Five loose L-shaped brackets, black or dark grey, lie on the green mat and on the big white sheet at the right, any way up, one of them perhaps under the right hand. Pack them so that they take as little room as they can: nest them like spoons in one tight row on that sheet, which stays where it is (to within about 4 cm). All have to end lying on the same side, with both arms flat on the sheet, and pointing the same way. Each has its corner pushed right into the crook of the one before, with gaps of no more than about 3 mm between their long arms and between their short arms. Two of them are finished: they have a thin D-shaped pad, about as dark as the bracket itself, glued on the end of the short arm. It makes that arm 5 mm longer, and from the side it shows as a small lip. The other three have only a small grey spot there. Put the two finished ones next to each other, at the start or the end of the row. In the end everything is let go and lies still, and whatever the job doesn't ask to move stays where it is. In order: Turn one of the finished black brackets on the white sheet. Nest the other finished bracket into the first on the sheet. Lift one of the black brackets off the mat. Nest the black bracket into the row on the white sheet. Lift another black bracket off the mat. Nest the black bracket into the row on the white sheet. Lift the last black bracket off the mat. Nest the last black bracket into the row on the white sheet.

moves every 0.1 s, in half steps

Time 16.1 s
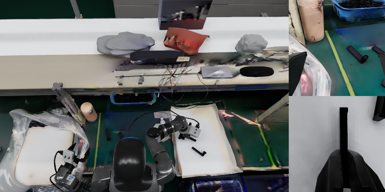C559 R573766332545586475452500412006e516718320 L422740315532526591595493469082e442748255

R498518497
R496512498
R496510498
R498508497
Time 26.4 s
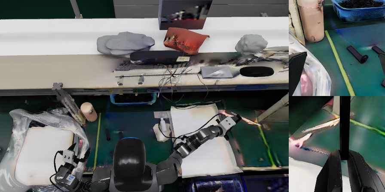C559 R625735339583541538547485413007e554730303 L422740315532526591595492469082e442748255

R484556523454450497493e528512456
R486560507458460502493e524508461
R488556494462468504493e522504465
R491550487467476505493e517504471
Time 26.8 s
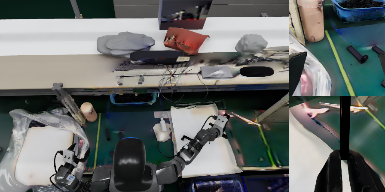C559 R621747342571554546568464436007e558732296 L422740315532526591595492469082e442748255

R496536481477484506493e513502477
R504518481488494504493e509500484
R510502483e506500491
R513492486
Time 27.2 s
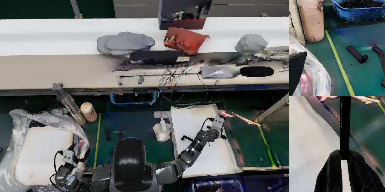C559 R619752341566560545574460446007e559733294 L422740315532526591595492469082e442748255

R514488488503504498493
R514486488505504497493
R515486487506506498493
R515484487506506498493
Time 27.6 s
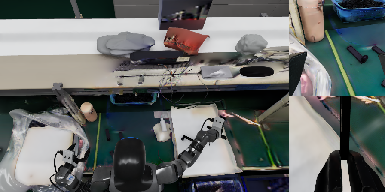C559 R620752340566560545574460445007e559733294 L422740315532526591595492469082e442748255

R512488489506506498493
R508490494
R505494497
hold
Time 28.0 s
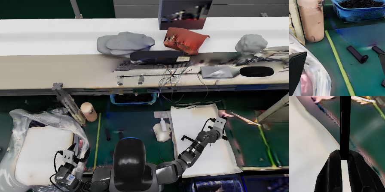C559 R621751339567559545572461443007e559732293 L422740315532526591595492469082e442748255

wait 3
R501494504499494498493e505498494
R500478517499478491493e516492481
R489460537495452486493e531482467
R465452558490426482493e540470453
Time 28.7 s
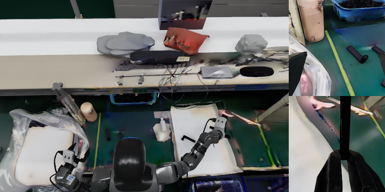C559 R622745341564555553577453456007e563730289 L422740315532526591595492469082e442748255

R434460563479404483493e546456447
R394496554461390493493e545444442
R362536522442384504493e540432446
R346570477427386514493e533424453
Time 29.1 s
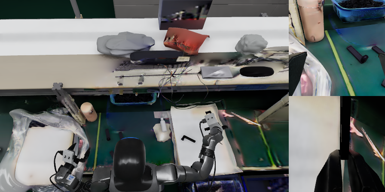C559 R606744347528570566580445525007e571719280 L422740315532526591595492469082e442748255

R347590430418396525493e524424464
R361588397415412535493e514426478
R387570379420432536493e508436490
R418544389437454531493e504450495
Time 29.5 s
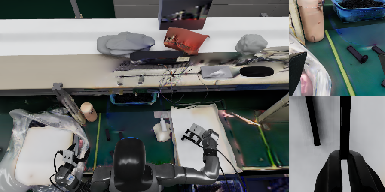C559 R584759329490596525556485582007e574707275 L422740315532526591595492469082e442748255

R448524421458474524493e501472497
R475506467484490516493e500488500
R491498494497500509493
R499496503501506504493
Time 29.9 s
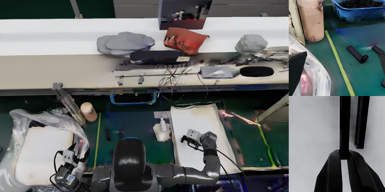C559 R579761322481598510547500588007e574704275 L422740315532526591595492469082e442748255

R503494505502506503493
R505494504502506503493
R505494504504506502493
R505494504503506501493
